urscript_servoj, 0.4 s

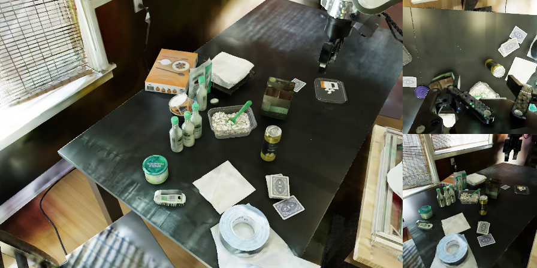R joints -8 -27 -11 -145 0 115 -6, 365 -110 365, -4 10 -99, 17 98 9, 88. Camera 356 819 955, 30 -61 -73, -90 -44 0
servoj([-0.1395, -0.4766, -0.1888, -2.5244, -0.0007, 1.9989, -0.1120])
rq_move(1)

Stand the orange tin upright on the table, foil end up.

servoj([-0.1002, -0.3345, -0.1599, -2.4528, 0.0312, 2.1067, -0.0882])
